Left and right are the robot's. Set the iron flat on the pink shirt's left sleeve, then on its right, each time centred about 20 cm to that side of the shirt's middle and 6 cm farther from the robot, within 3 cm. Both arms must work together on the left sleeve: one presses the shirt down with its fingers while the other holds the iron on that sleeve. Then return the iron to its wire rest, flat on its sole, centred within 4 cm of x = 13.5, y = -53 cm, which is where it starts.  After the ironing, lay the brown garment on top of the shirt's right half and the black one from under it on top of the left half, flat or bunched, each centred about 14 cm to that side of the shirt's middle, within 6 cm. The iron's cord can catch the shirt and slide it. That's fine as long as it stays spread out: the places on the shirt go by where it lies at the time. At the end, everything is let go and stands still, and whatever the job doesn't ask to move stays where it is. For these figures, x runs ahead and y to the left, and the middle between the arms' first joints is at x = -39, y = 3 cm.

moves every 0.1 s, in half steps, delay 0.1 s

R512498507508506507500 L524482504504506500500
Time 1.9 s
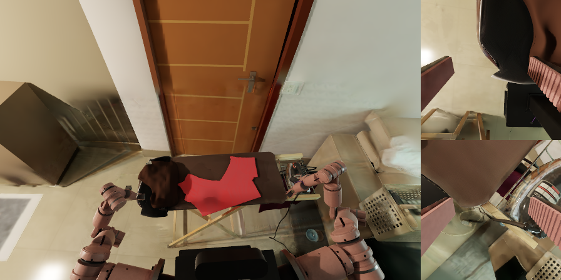C551 R612760370496596529570482569082e647731325 L393762354497597525600501508082e374735306

R527496514513514511500 L543466509508510501500
R543496519521522515500 L571448515512516499500e515464551
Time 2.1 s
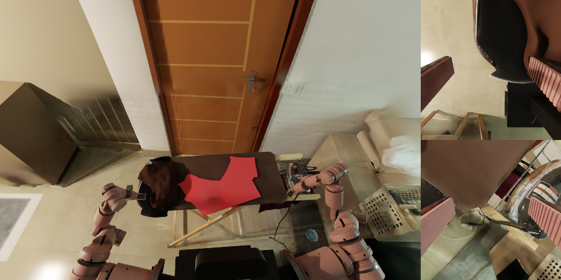C551 R613760371493594532573482566082e648733322 L397760354498596527600501504082e376733309

R552494526527526522500e554530413 L591436518514520499500e520450563
R559496524528528524500e545536397 L601442517514524499500
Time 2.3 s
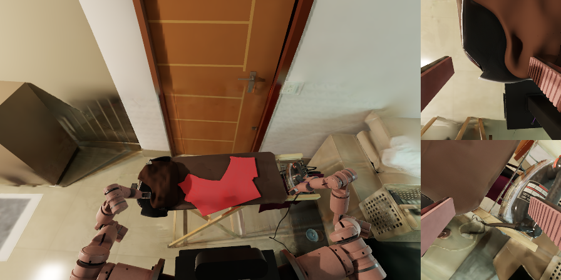C551 R617759374489590542580483557082e652736315 L405754356501595532600500498082e378730314

R562496524529530522500 L611450518514526497500
R561498522529530522500 L615462514514530495500e527460542
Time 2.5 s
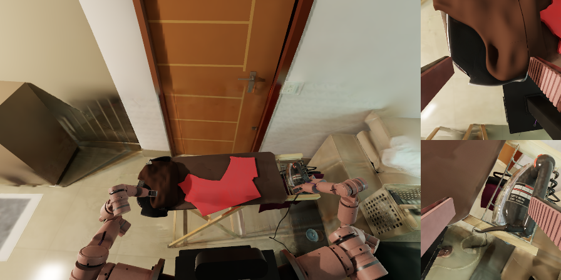C551 R624757378487583554587484546082e655740304 L417747358504593537599500488082e383725321

R559496524528530524500 L619470512516536495500e508460535
R557496524526528524500e489526389 L614478510514534497500
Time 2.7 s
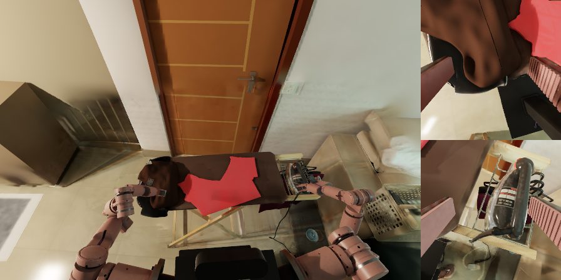C551 R630756381486575565593488534082e653746292 L430743359511590541597499476082e387722325

R555496524526528524500e506508382 L618482508512534495500
R545502515521522517500 L622484508514534495500e535484518
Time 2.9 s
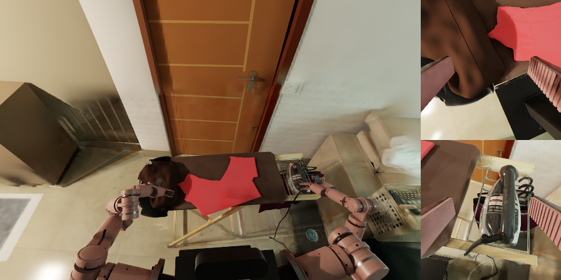C551 R636755384487566574597494523082e651749281 L443741360518588544593499463082e390719328

R534504508515516513500 L618486508514532495500e535486514
R518500505508508507500e504496464 L594490506510526497500
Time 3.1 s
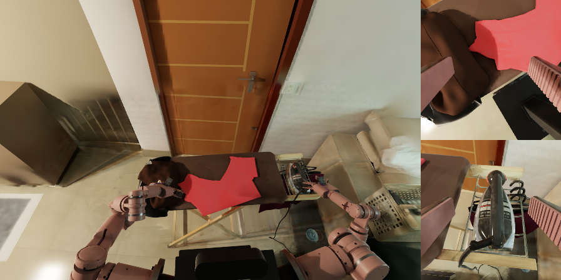C551 R640755386489559580599498515082e650749273 L456739361526585546587500451082e394717330

R502504498e534480478 L572492505506518496500
R500504498 L538496503504510498500
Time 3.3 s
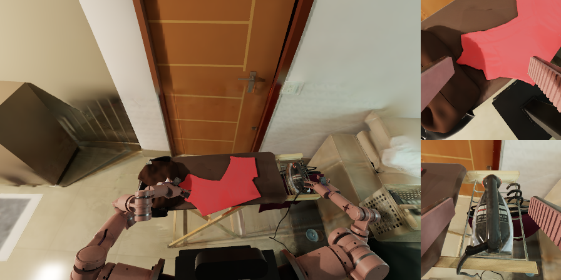C551 R642755387490557582599500512082e650749269 L466738362532583547582500443082e397717331

L506502500
L500504502
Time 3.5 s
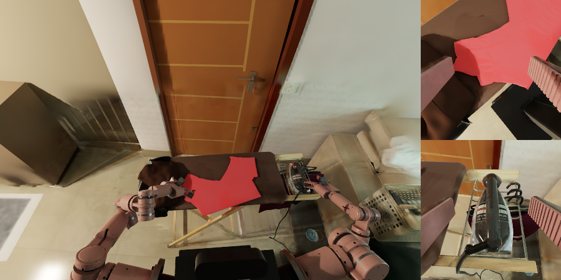C551 R642755386490557581599500512082e651748269 L469737362534582546580500440082e399716331

L498504502
hold
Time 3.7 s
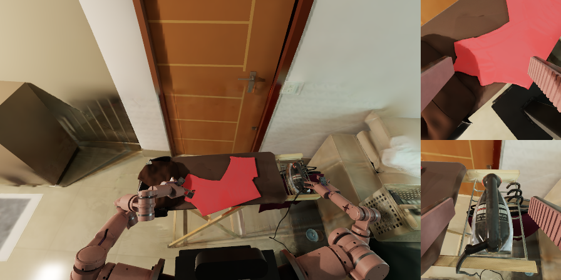C551 R642755386490557581599500512082e652748269 L469737362534582547580501440082e399716331

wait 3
R499516512500502502492 L514526497502498496473
R498534524500502502493 L529550492507500492473
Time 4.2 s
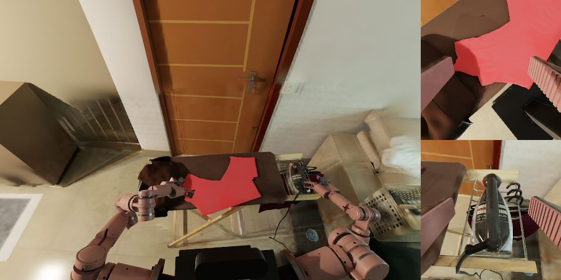C551 R642756387490557581599500512081e651748269 L470738362534581547581501441078e399718330

R496548534500500500482e496502498 L541582483511500491460
R495556538500500500487e498500500 L551600483515498491471e506614406
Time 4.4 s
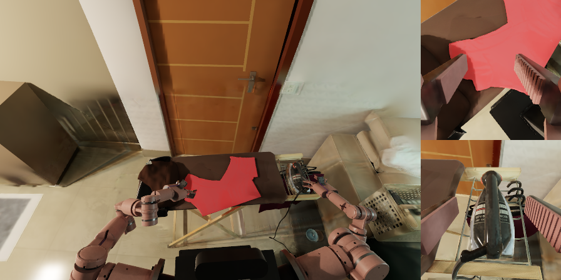C551 R642760390490557582599500512073e650749269 L474744362537578551581500441051e398724326

R496548530500500500487 L556612476515500491460e517632367
R497540522500500502495 L556610478515500487469
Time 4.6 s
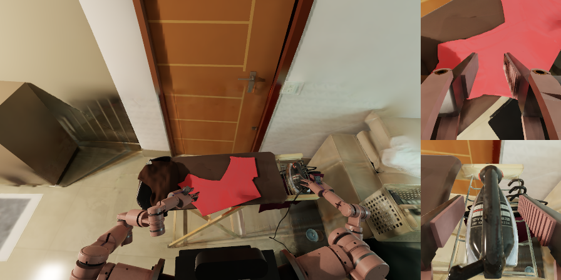C551 R641766394491557581599500512062e649749269 L479754361539573556581501442024e398736315

R497534518 L546600477509500491484
R499532514 L533584480507498492500e499552390
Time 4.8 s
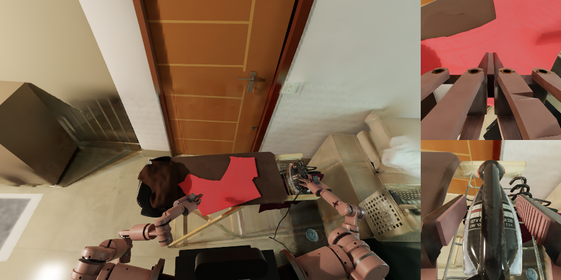C551 R641770396490557582599500512059e648750269 L486765359543567560581500441000e399748300

R500518506498500500460e504498500 L519556489504500496500e502534418
R498504500498500500460 L505544490
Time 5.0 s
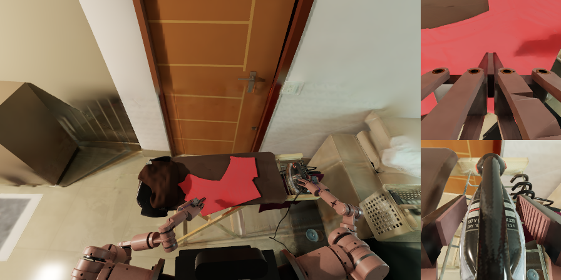C551 R641773397490557581599501511053e647750269 L489773358545565562581500441000e399752290

R500500500500500500460 L500532498
R500500500500500500473 L498532500e505514452
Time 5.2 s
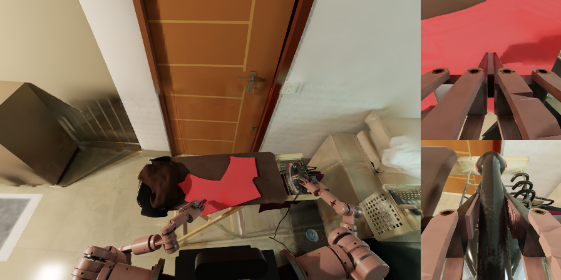C551 R641773398490557581599501511026e648750270 L490776357545565561581500441000e399754286

R500500500500500500477 L498520500e511512457
R500500500500500500477 L498508498
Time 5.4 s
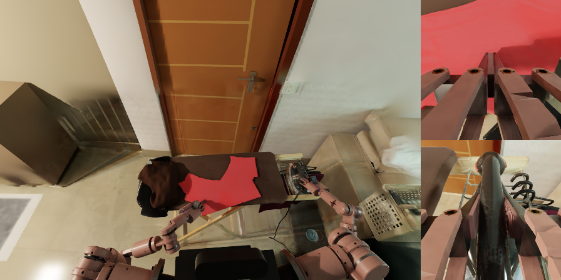C551 R641773398490557581599501511025e648750270 L490778358546564562581500441000e400755282

R500500500500500500477
hold
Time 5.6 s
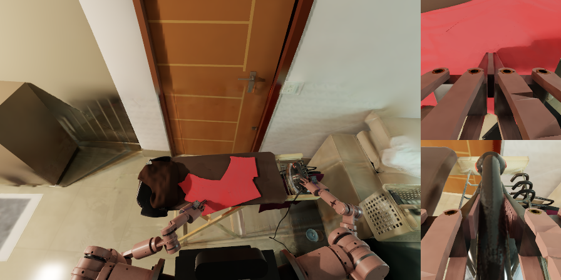C551 R641773398490557581599501511025e648750270 L490779358545564562581500441000e401755281

hold
R500474506
R499450512
R501432514
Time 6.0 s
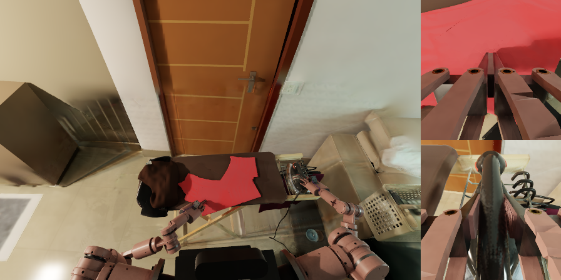C551 R641771397490559580599501512025e649750272 L490779358545564562581500441000e401755281

R501420516
R499402514
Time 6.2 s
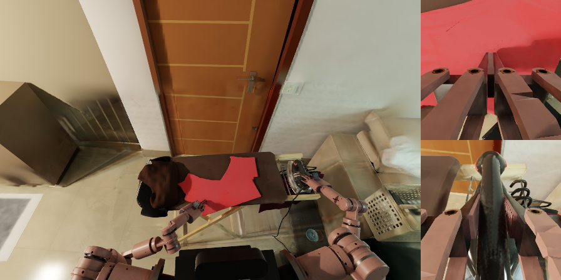C551 R641764398490559580599501511025e652748277 L490779358545564562581500441000e401755281

R493384512e559456572
R451414515504494498490e539462571
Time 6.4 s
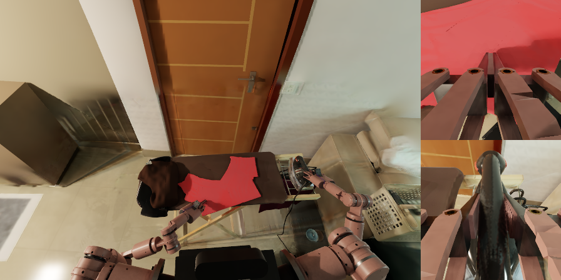C551 R640753399490559580599502511025e656745284 L490779358545564562581500441000e401755281

R407446518504490498490
R385472518502490500490
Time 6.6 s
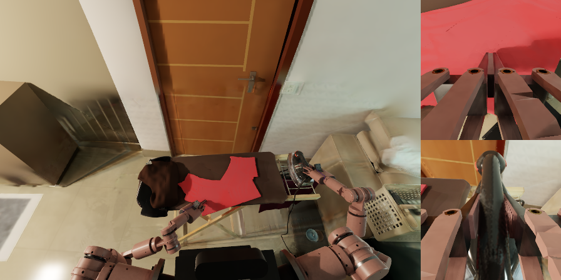C551 R633746401488559580599501514025e660742291 L490779358545564562581500441000e401755281

R376488520502488498490
R373496517500488500490
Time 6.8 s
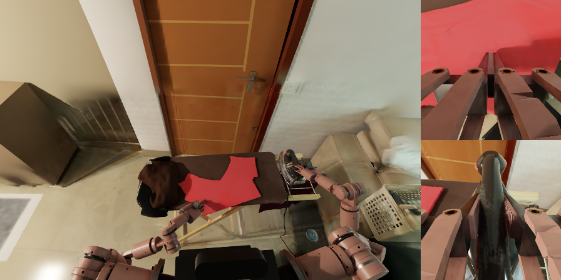C551 R620744403485559580598501518025e657741299 L490779358545564562581500441000e401755281

R371494517502488500490
R369492517502488500490
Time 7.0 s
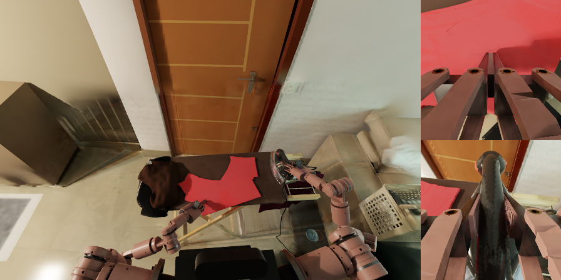C551 R606744405482559579597500522024e652741306 L490779358545564562581500441000e401755281

R369494515500488502490
R367492517502488502490
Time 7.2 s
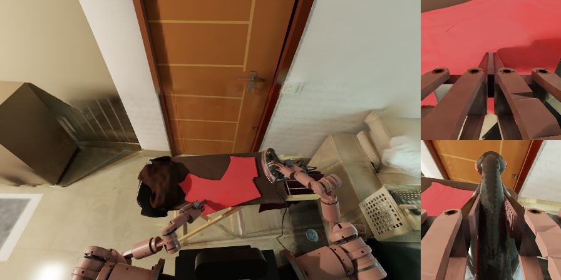C551 R593744406479559578596500527024e644742312 L490779358545564562581500441000e401755281

R367492515502488502490
R369496509502488500490
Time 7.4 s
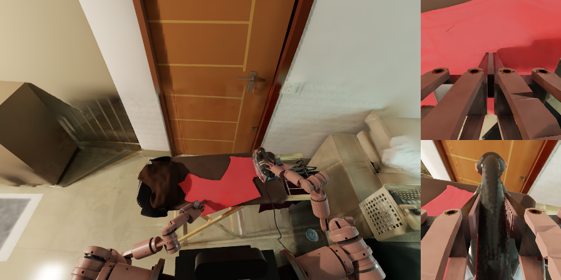C551 R579744408475559577595500531025e634742317 L490779358545564562581500441000e401755281

R367498505502486500490
R368498499500486502490
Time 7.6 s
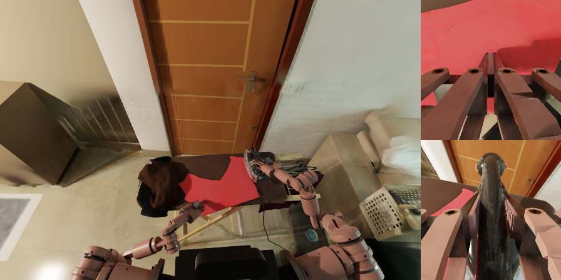C551 R565744409472558576594500535025e625742320 L490779358545564562581500441000e401755281

R368498495500486500490
R366498493500488500490
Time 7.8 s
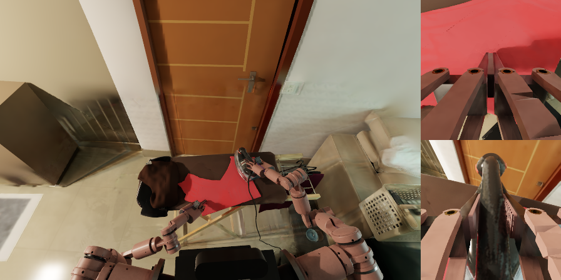C551 R551744409468558575592500539025e615741321 L490779358545564562581500441000e401755281

R367498487500490502490
R371498479502492502490
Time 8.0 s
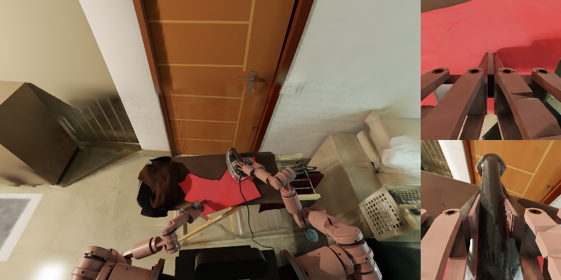C551 R537744408466559573590499543025e605740322 L490779358545564562581500441000e401755281

R371500475502492502490
R372502467502492502490
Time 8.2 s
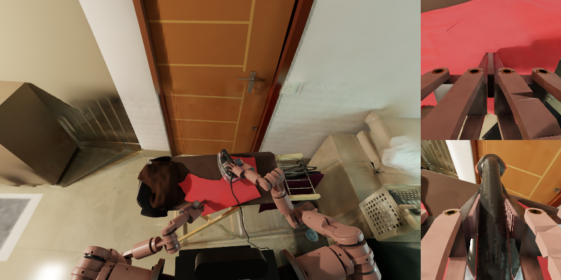C551 R523745406463558573589499546025e596739320 L490779358545564562581500441000e401755281

R374502459502492502490
R373504453500490500490
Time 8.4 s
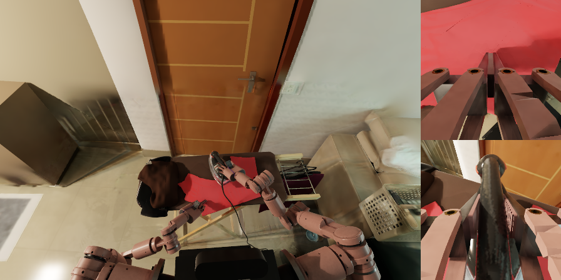C551 R510745402461557572588499548025e588737318 L490779358545564562581500441000e401755281

R375504451500490500490
R379502450502492502490
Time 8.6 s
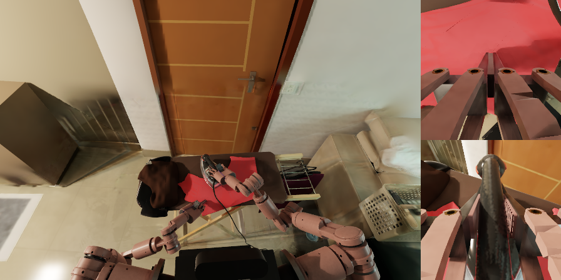C551 R497746398459557571586499551025e580735315 L490779358545564562581500441000e401755281

R379502450502492502490
R401510459500492502490
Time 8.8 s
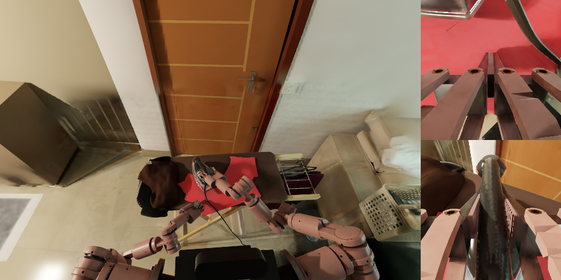C551 R484747392457557570585499553025e573732312 L490779358545564562581500441000e401755281

R424516469500492500490e472474498
R457526483e493486508
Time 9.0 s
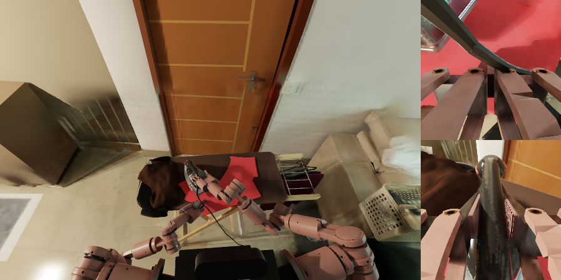C551 R474749389454556569583500555025e568729310 L490779358545564562581500441000e401755281

R478534493
R492540497
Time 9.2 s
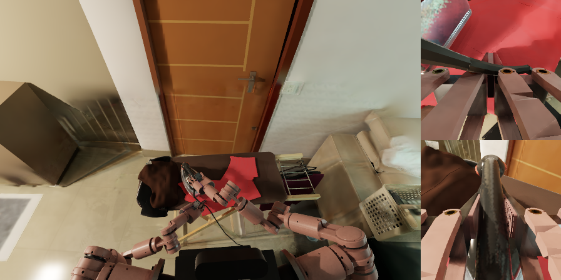C551 R470752387454556568583500556025e567727311 L490779358545564562581500441000e401755281

R498542498
R500522500
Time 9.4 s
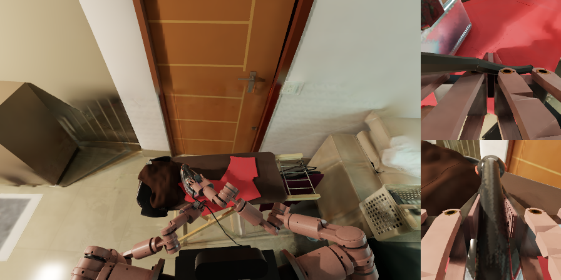C551 R469755387453556569583501556025e567728310 L490779358545564562581500441000e401755281

R500506500e507500509
R500500500e505498510
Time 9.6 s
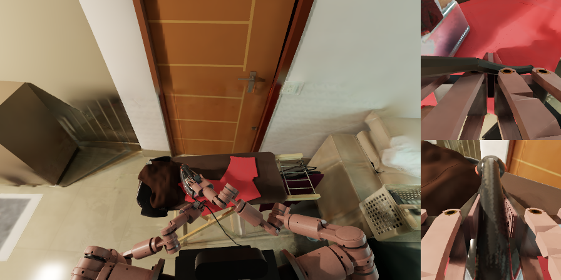C551 R469756387453555569583501556025e568729310 L490779358545564562581500441000e401755281

hold
hold
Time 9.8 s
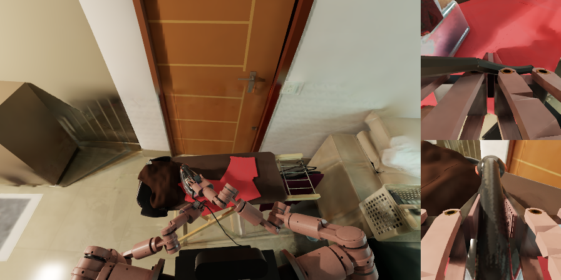C551 R469756387453555569583501556025e568728311 L490779358545564562581500441000e401755281

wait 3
R501488508
R503474518502496500490
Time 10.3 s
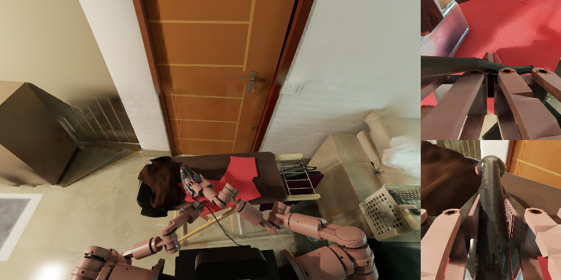C551 R469756387453555569583500556025e568728311 L490779357545564562581500441000e401755281

R508482537502490502490
R511494551500486502490
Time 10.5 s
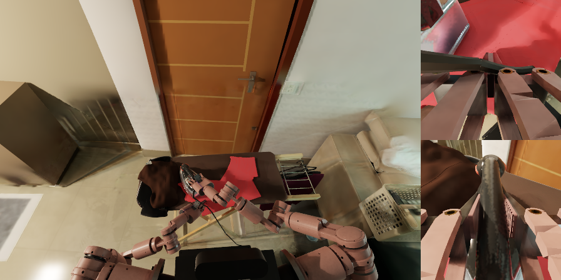C551 R469755389451556567581500559025e570728313 L490779357545564562581500441000e401755281

R511510539500492500490
R506522522
